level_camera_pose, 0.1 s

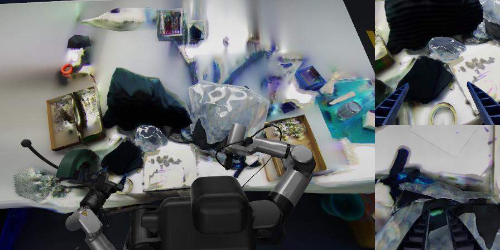R 204 1200 293, 0 100 0, -99 0 15, 28. L -386 1113 169, 25 57 78, 95 1 -31, 102. Camera 1328, -1 93 36, 100 1 0
R551800323500600500401500515028 L403778292525557578595501469102

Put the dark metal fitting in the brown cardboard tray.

R540802324499600501401499486028
